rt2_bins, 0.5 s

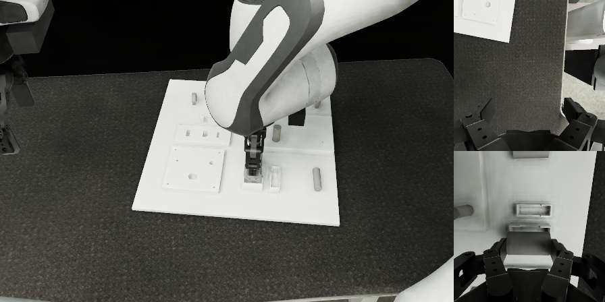R 440 -74 67, 0 0 -100, -98 18 0, 54. L 323 255 296, -4 -1 -100, -100 -1 4, 85. Camera -124 14 706, 67 -4 -74, -8 -100 -1

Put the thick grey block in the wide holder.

0 128 128 128 128 128 128 212 128 128 128 128 128 128 0
